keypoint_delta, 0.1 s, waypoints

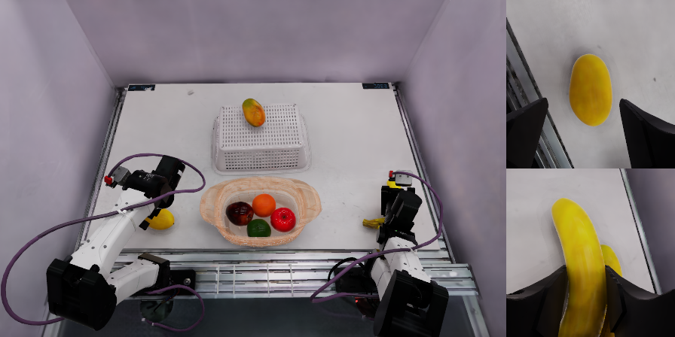R 441 918 410, 39 46 80, 91 -34 -25, 38. L -327 832 357, -65 71 27, 39 0 92, 80. Camera 959, -2 86 50, 100 2 0

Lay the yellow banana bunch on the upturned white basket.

R495470502536488488467513508 L499499501501501502499500494
